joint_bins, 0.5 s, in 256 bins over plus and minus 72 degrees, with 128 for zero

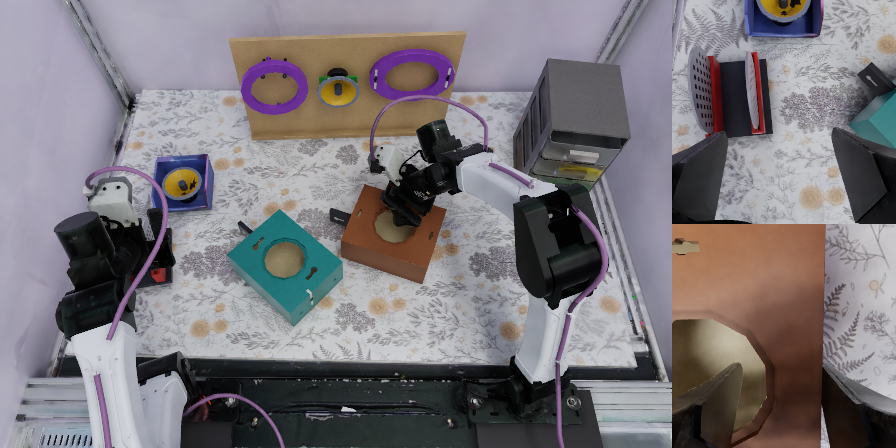R joints 20 111 77 -32 -27 -42, 380 -104 65, 19 55 -81, 93 -36 -3, 56. L joints 20 38 41 -37 11 7, 230 365 206, 83 11 -54, 13 -99 0, 80. Camera -173 12 972, 50 2 -87, 1 -100 -2

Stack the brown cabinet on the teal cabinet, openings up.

128 128 128 129 128 128 164 128 128 128 128 128 128 231
